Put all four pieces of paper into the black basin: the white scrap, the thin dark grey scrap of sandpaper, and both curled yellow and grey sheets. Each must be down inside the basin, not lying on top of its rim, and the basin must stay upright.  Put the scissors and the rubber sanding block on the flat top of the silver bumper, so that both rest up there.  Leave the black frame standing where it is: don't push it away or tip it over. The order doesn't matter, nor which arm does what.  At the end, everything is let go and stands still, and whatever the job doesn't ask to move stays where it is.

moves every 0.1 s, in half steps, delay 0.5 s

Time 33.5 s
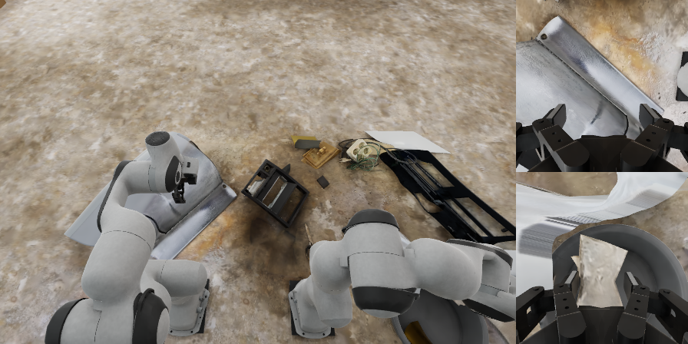C558 R682758289512596526588502452052e568648289 L433740377502600501501501400085e432657257

R509604492495500496490
R509604492495500496490
R509604495495500496490
R509606495495500496490
R511608496495500496490
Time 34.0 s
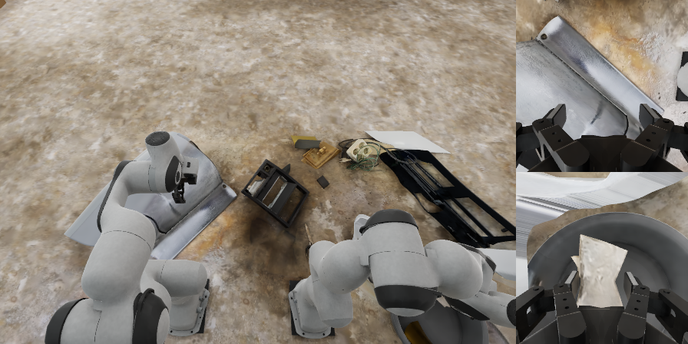C558 R682777289512596526588502452052e580650290 L433740377502600501501501400085e432657257

R514606496495500496490
R517596495495500496490
R519586492
R520558491495500496519
R520534491497500497519
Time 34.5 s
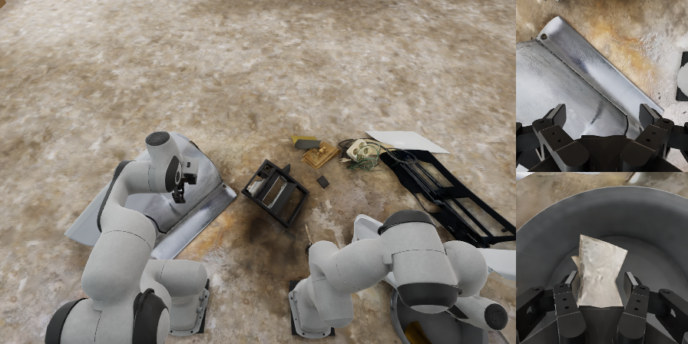C558 R681795289512596527588502452052e593654292 L433740377502600501501501400085e432657257

R520516491497500497519e520512485
R519506492497500495512e510506485
R516502493
R512502492
R508504493
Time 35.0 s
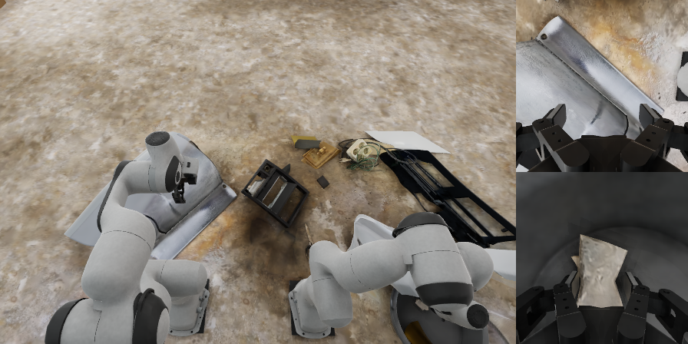C558 R681810290512596526588502452056e606661293 L433740377502600501501501400085e432657257

R504504495
R503504497
R501504498
hold
hold
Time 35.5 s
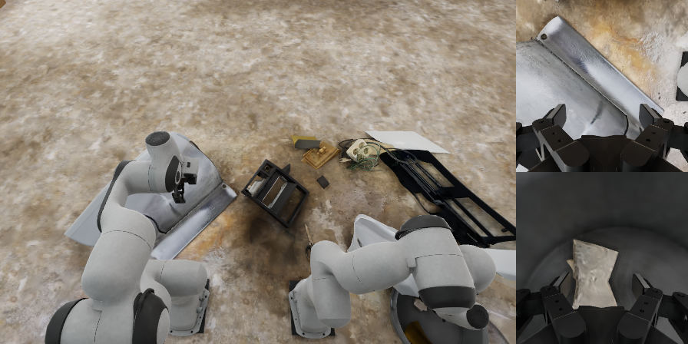C558 R683811289513596525587500451071e607662292 L433740377502600501501501400085e432657257

R500470500
R500438500
R497396500
R493358505
R484332513506504502500
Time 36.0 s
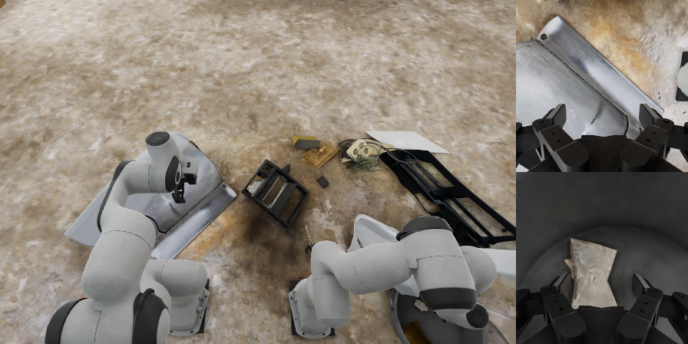C558 R683812289514596524588500452071e607662291 L433740377502600501501501400085e432657257

R475324518507504503500
R467326532506506505500
R463334542508506506500
R466348562507508508500
R470358579507508511500
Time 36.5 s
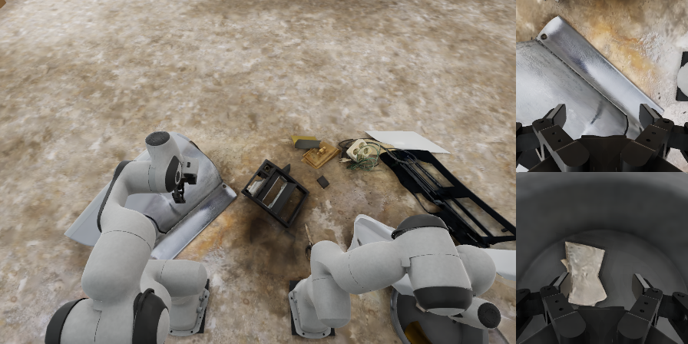C558 R687801287514597522589497454071e601658291 L433740377502600501501501400085e432657257

R479368593508510512495
R486374601507510513495
R490378605507508513494
R491380603506508515500
R488414572506508512500
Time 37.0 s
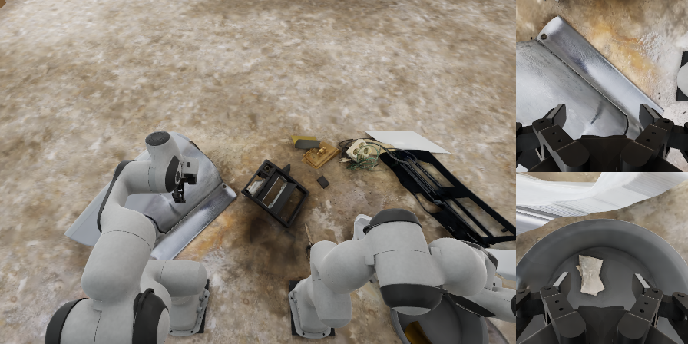C558 R688772291514596523588499453071e580650291 L433740377502600501501501400085e432657257

R485448542502506510500
R480478515501504508500
R478492505501504508500
R478494505502504507500
R478494505502504507500
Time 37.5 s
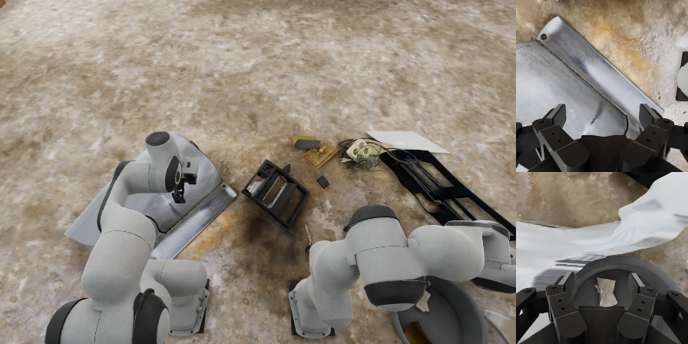C558 R689750309510596526587504450064e570648292 L433740377502600501501501400085e432657257

R482492503503502505500
R486490504
R490490502
R495494503
R497498503
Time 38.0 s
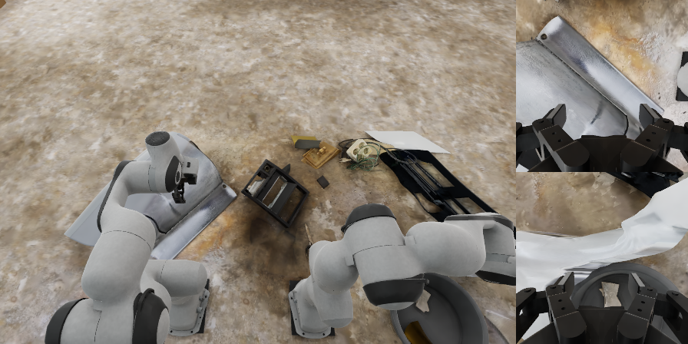C558 R689746312509596526586506449064e569648293 L433740377502600501501501400085e432657257

hold
R499504502
R499504502
R499504502
R500504500
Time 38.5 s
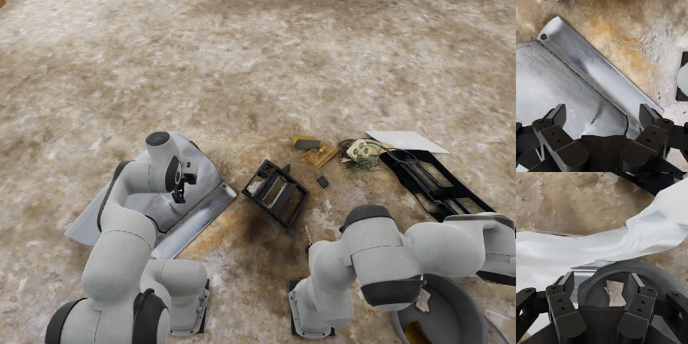C558 R687745312507596527585508448064e568648292 L433740377502600501501501400085e432657257

hold
hold
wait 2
R502502510500500500500e503500503
R502506535497498500500e512500504
R503514577495494503500e522502510
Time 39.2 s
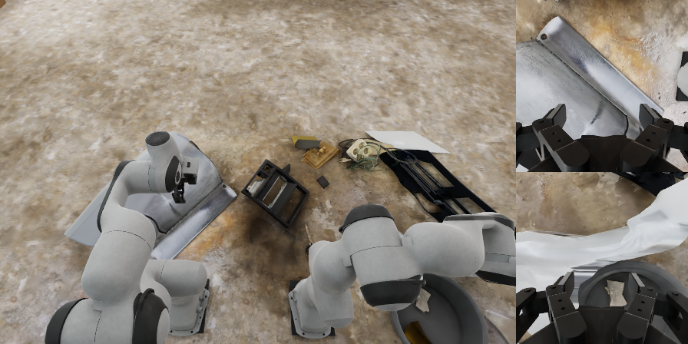C558 R686745312507596527585508448064e568648292 L433740377502600501501501400085e432657257

R501522627492490507500e537504517
R496534674488486508500e554506528
R489544715482484509500e569510542
R475554749479482507500e579516558
R451562776478480505500e582520574
R468548700483486502500e566518558
R442552713484484500500e562522570
R411556729486482499500e555528585
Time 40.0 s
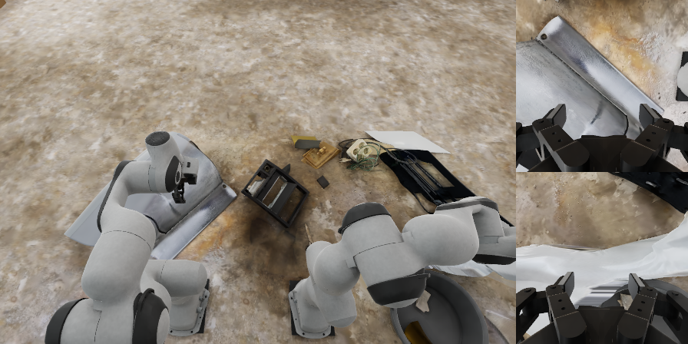C558 R683747331502597526587511453064e570649295 L433740377502600501501501400085e432657257

R355568771483478496500e543536609
R384556715487482494500e533530593
R346564720487482494500e521536604
R317570712488480493500e508542612
R370552655491486492500e507536587
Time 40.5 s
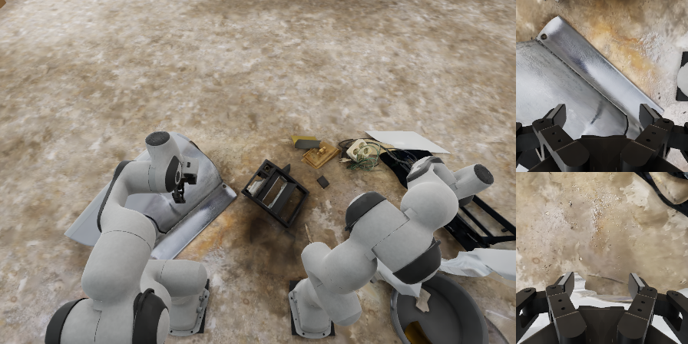C558 R668756376495599515592511463064e579651305 L433740377502600501501501400085e432657257

R323560666493484492500e492542599
R283568662495482491500e476546604
R337552623496488492500e483540582
R297560622496486492500e468544587
R279562610499486492500e458548587
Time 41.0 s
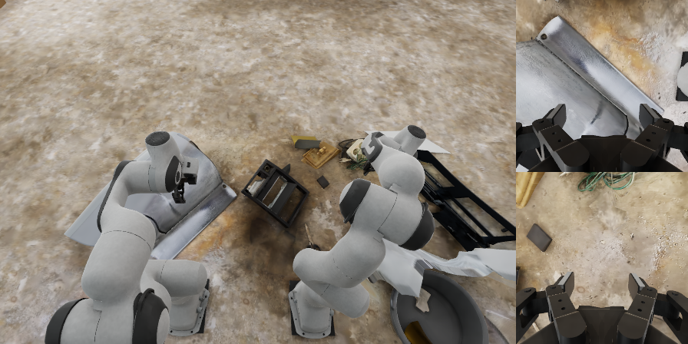C558 R634766417494600505596508475064e580655320 L433740377502600501501501400085e432657257

R255566601501484493500e446552587
R319552575502488494500e461544568
R330550559501490496500e458542561
R357544547502492494500e463540552
R374538542504492495500e465538546
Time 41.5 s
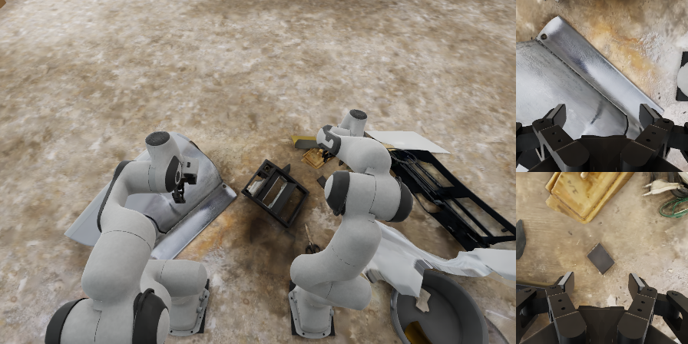C558 R593776440496600500599504485064e574661334 L433740377502600501501501400085e432657257

R402532536503494497500e474532538
R445522530e486526530
R485514529
R506510528
R510508526
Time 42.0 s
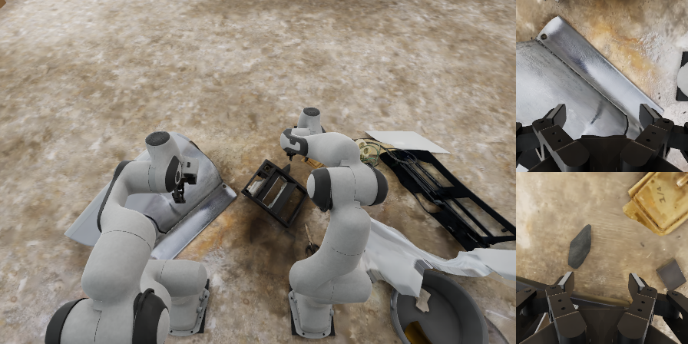C558 R554784448499600499600501493064e565666344 L433740377502600501501501400085e432657257

R510508523
R505508519
R502506514
R497504507
R495502503
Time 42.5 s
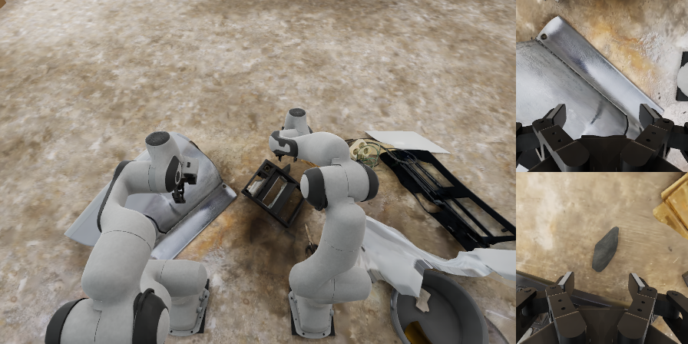C558 R544787449499600499600501496064e561668347 L433740377502600501501501400085e432657257

R494498501
R497498497
hold
hold
R503498497
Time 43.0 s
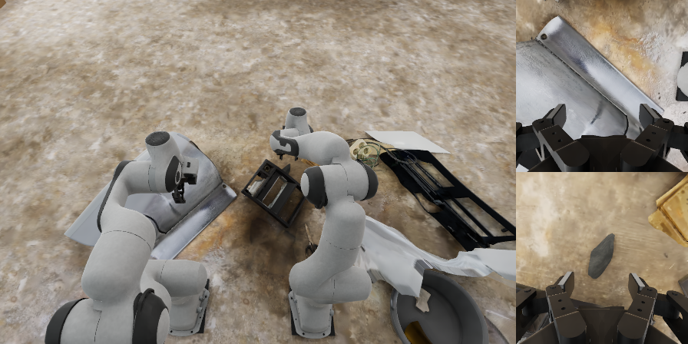C558 R545788452500600499600500495064e562670348 L433740377502600501501501400085e432657257

R503498497
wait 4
R501524496
R501550496
R501574496500502500500
R503592497
R504598498
R507598501
R507592503
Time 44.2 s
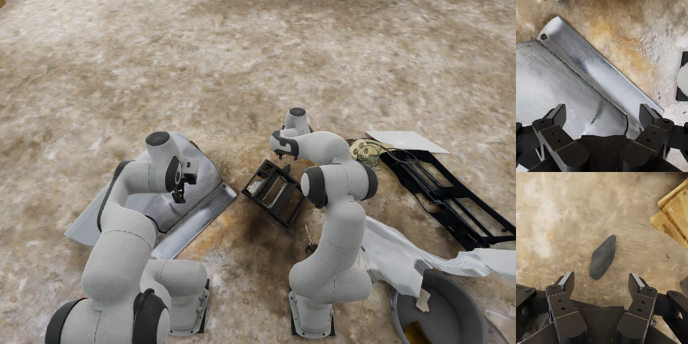C558 R544788452500600500600500495064e562670349 L433740377502600501501501400085e432657257

R506586505
R505568507
R504552508
R502534510503502497495
R503522512503502497495
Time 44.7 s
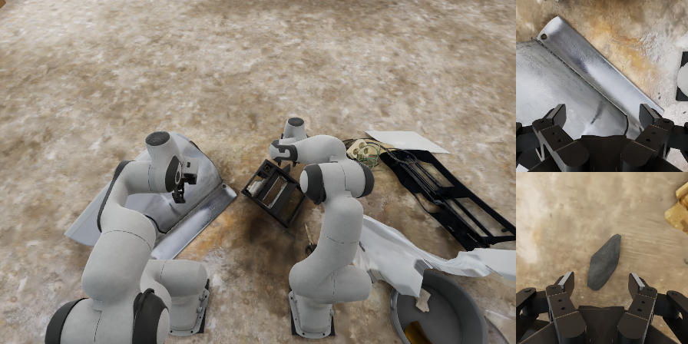C558 R544803451499600500600501495064e562676354 L433740377502600501501501400085e432657257

R503512512501502496494
R504510511
R503508512
R504508511
R502508510
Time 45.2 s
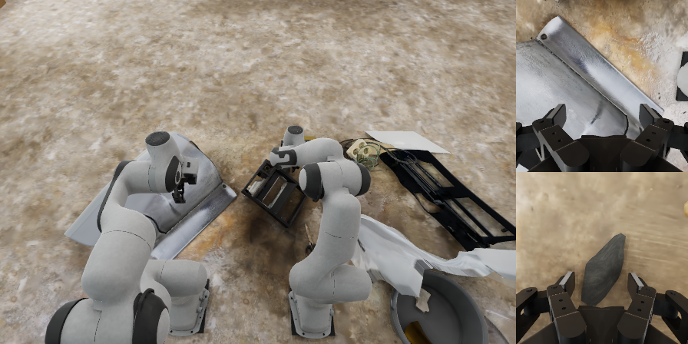C558 R545814450499600500600501495060e563681358 L433740377502600501501501400085e432657257

R502510510
R502508507
R501508506
R500504503
hold
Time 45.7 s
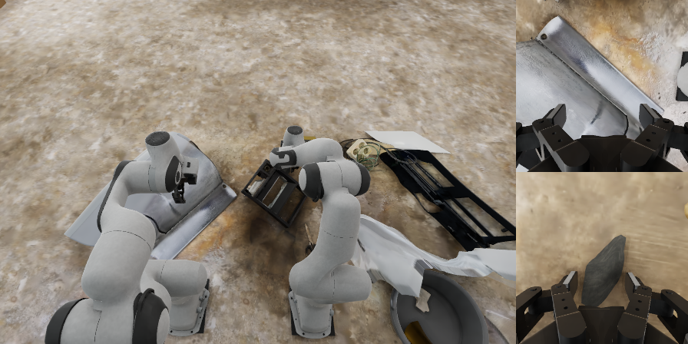C558 R545814451499600500600501494056e563681358 L433740377502600501501501400085e432657257

R503500500500500500460
R501500498499500502460
R504502498499500502460
R511506496499502502460
R512506494499502502460
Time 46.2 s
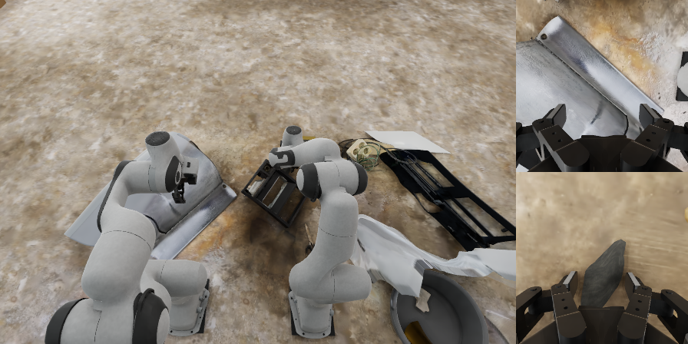C558 R545815452500600500600500494056e561682359 L433740377502600501501501400085e432657257

R512506494499502502460
R512506494499502502460
R512506494
R512506494
R512506494
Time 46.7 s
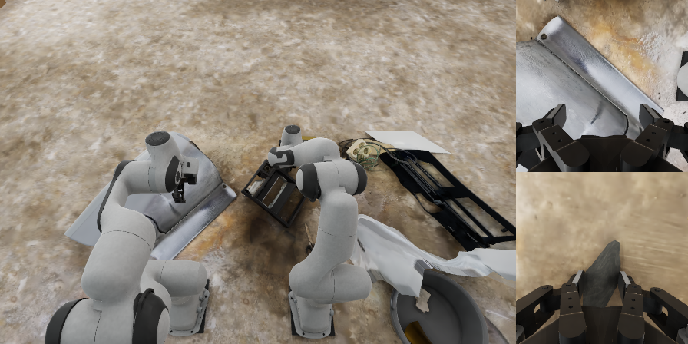C558 R543814452500600501600500495040e561682359 L433740377502600501501501400085e432657257

R512506494
R512480494
R512454494
R536416490498508499490
R551380484498516499490
R578364473498526499490
R600364462500534500490
R613374449499540502490
R617386440497542500490
R617392437497542500490
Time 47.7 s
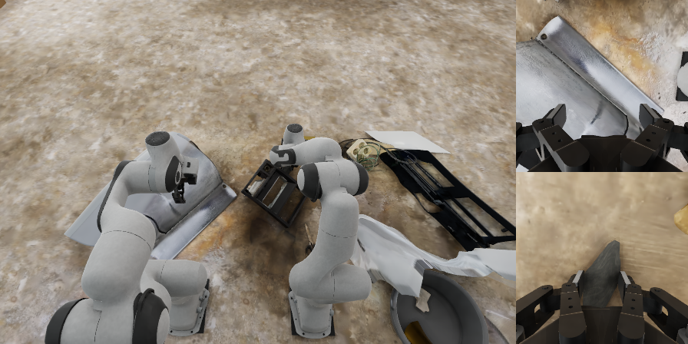C558 R547811453501600501600499492040e562681358 L433740377502600501501501400085e432657257

R610394440499542502490
R606396441499542502490
R603396442499542502490
R602396443500544503490
R602396446500544503490
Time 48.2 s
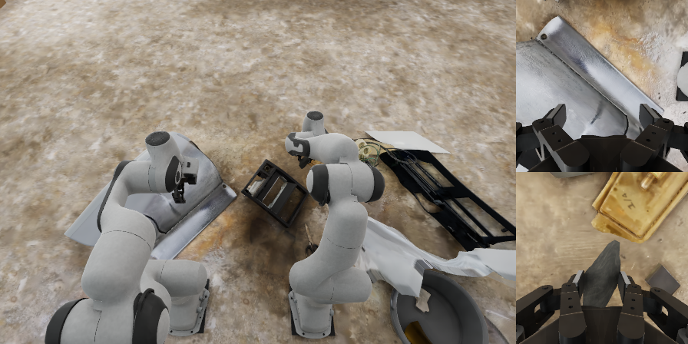C558 R570791452504600501595496470040e567670348 L433740377502600501501501400085e432657257

R561424456499530504490
R522450469499516504490
R486474479499506507490
R470488486499502507490
R470490486499502507490
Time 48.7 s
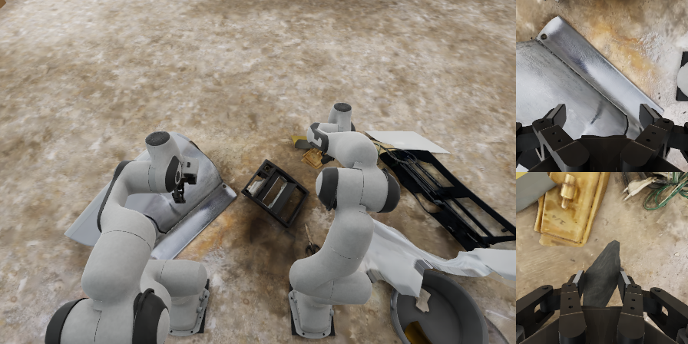C558 R595774446507600500583494445040e571664340 L433740377502600501501501400085e432657257

R470490486499500507490
R476490486
R484490487
R492492488
R499496492
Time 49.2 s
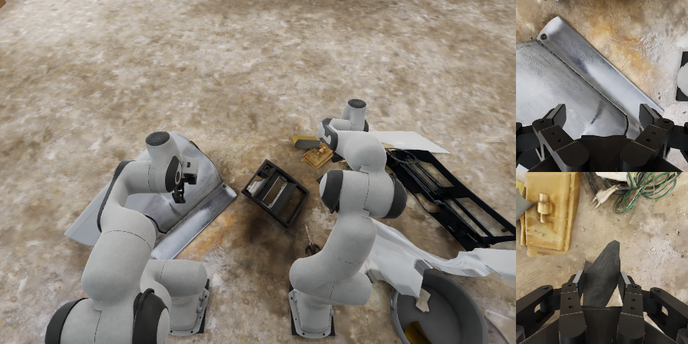C558 R604767443508600499577494437040e573661336 L433740377502600501501501400085e432657257

R502498494
R503502497
R504502501
R503502503
R505502504
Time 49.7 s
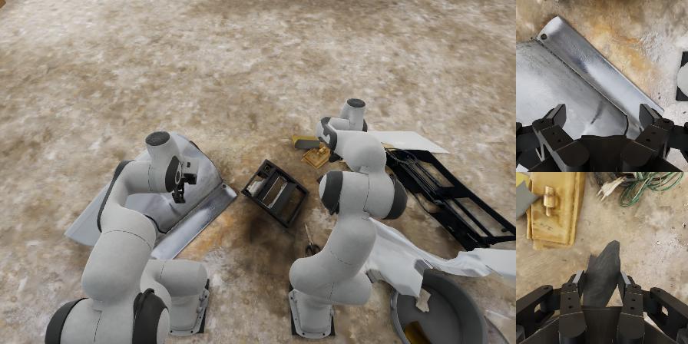C558 R600766442505600499577496436040e572660334 L433740377502600501501501400085e432657257

R505502504
R505502504
R503502505
R502502504
R501502506
R501502506
R514500498501504498490e503500500
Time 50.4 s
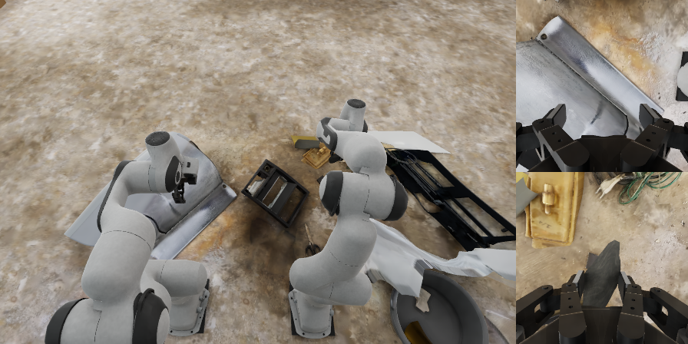C558 R600765441505600499577495436040e572660334 L433740377502600501501501400085e432657257

R555494480501512498490e512496489
R615484446500526497490e523488472
R681472399500542497490e534478448
R733458341500556497490e537468422
R674464363500544497490e524472429
R680458321500552497490e516466413
R679454277498560499490e506464400
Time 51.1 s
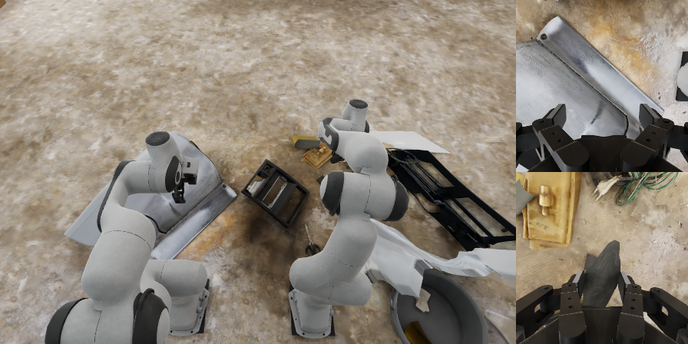C558 R602765441505600499577496436040e572660333 L433740377502600501501501400085e432657257

R625466321498548499490e498472419
R641462267498560499490e492470404
R634460221497570500490e478470393
R591470278497556500490e477476417
R583468233499564502490e461476407
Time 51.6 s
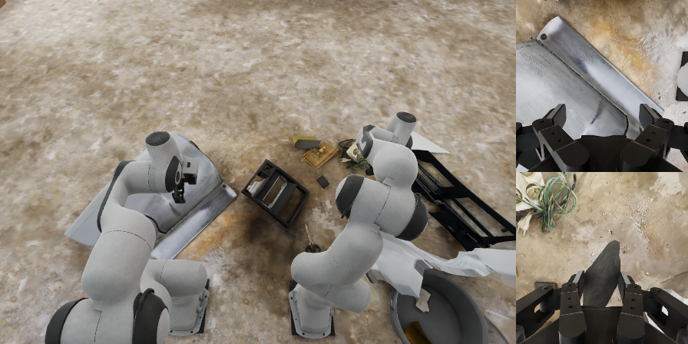C558 R644760416506600498553495416040e580656323 L433740377502600501501501400085e432657257

R558468208500572500490e443478405
R527476278499556502490e451482427
R509476249502562501490e436484426
R484478241502564501490e424488429
R464482225502570501490e413490436
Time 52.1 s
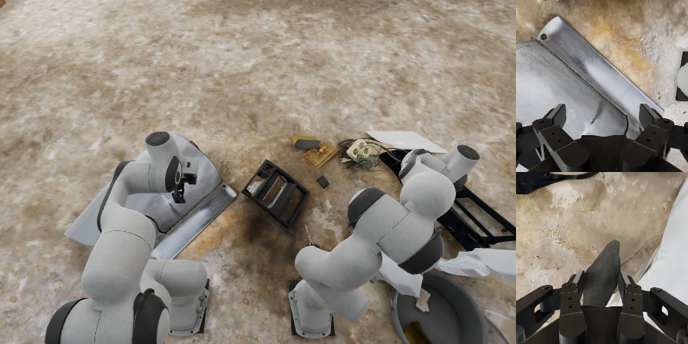C558 R674754372504600497518496402040e581652307 L433740377502600501501501400085e432657257

R461486299500552503490e428494452
R445488323502550501490e428496462
R440492354499544502490e430498472
R439496372499540502490e437500480
R448496402499532502490e448500484
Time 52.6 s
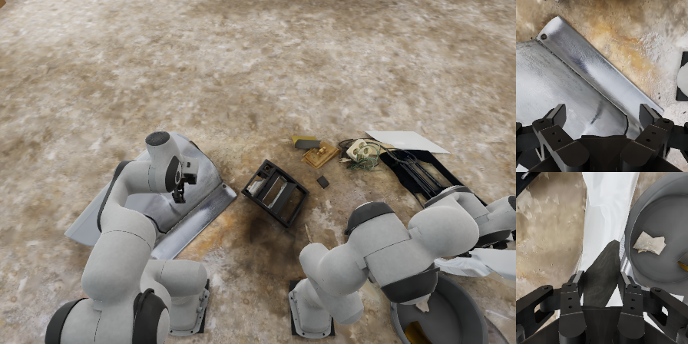C558 R683750323502600498478498402040e574649294 L433740377502600501501501400085e432657257

R461496443496520502490e462502490
R473496479496512502490
R483496496496506502490
R486496499495506503490
R488496498495504503490
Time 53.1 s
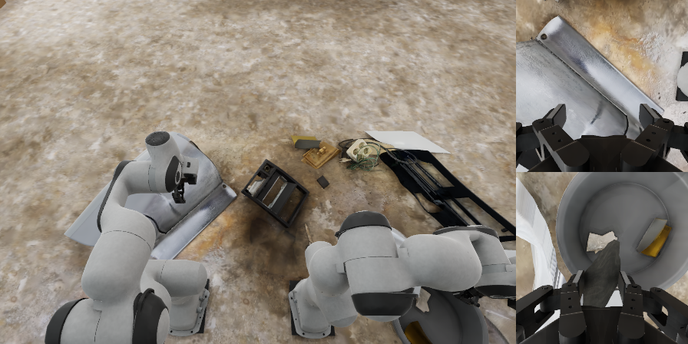C558 R677749289501600501451502413040e564648288 L433740377502600501501501400085e432657257

R488496498493504502490
R490496500494504501490
R492496501
R494498501
hold
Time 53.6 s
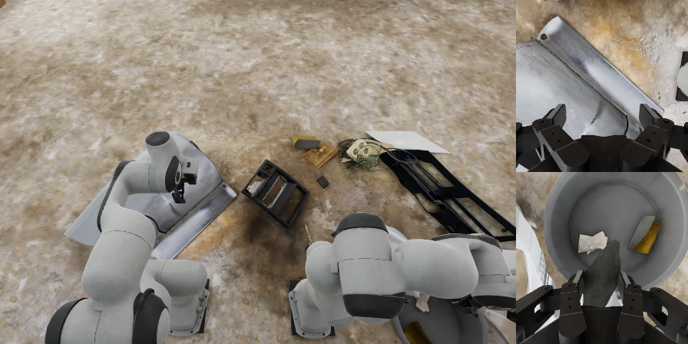C558 R674749284501600502446502416040e560648287 L433740377502600501501501400085e432657257

hold
hold
hold
hold
R501530498
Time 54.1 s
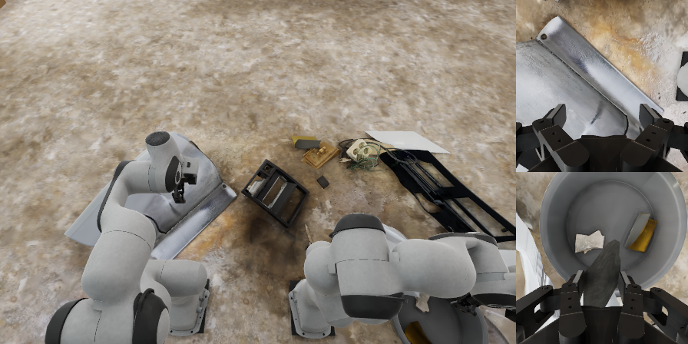C558 R673748284500600499444500417040e559648287 L433740377502600501501501400085e432657257

R501560498
R504586498
R510604498
R514612498
R517612498
R517612498
R520610498
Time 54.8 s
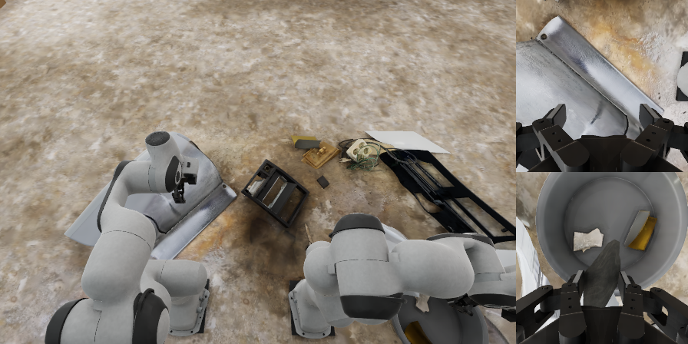C558 R671752284500600499444499417040e560648287 L433740377502600501501501400085e432657257

R520608498
R518610499
R518610499
R518610497
R519612495
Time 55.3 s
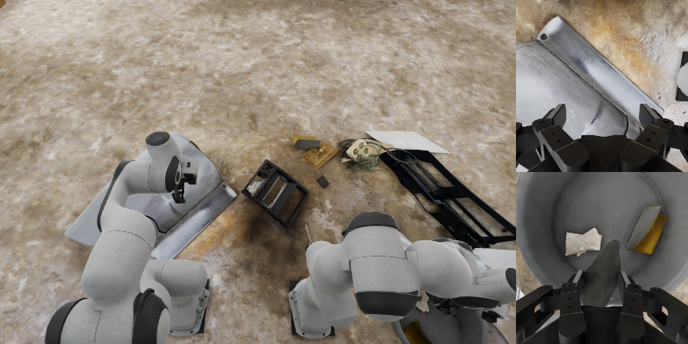C558 R671768284499600498444498417040e567648288 L433740377502600501501501400085e432657257

R518614494
R518614494
R518606494
R518596494
R519568495501496498520
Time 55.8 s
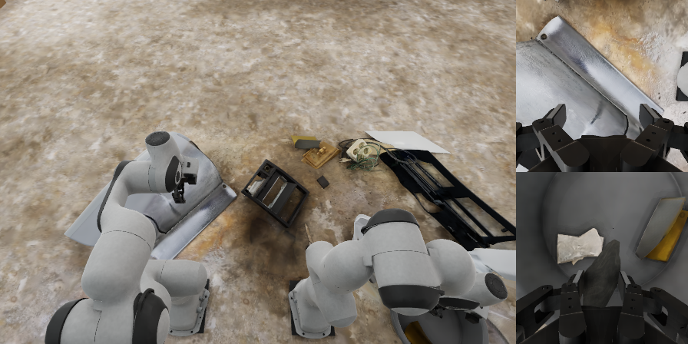C558 R671788285499600499444499417040e582651291 L433740377502600501501501400085e432657257

R522542492501498498520
R524524489501498496520
R524514489501498496513
R523512490
R520512491
